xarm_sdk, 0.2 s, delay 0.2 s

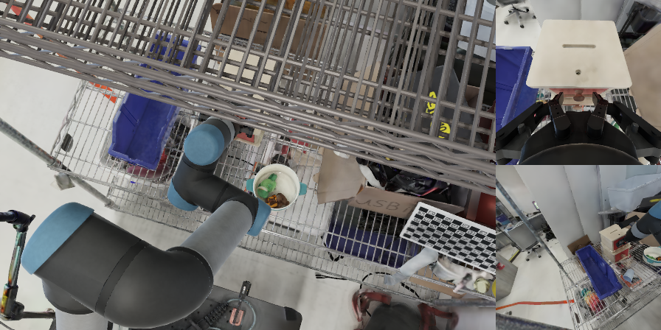R 666 35 166, 57 -1 -82, -1 -100 0, 62. Camera 241 -146 1362, 25 9 -96, 32 -95 0
arm.set_servo_cartesian([666.1, 35.3, 165.8, 179.9, -34.7, -0.6])
arm.set_gripper_position(618)

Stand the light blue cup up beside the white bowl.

arm.set_servo_cartesian([640.5, 37.5, 167.9, 180.7, -33.8, -2.9])
arm.set_gripper_position(619)
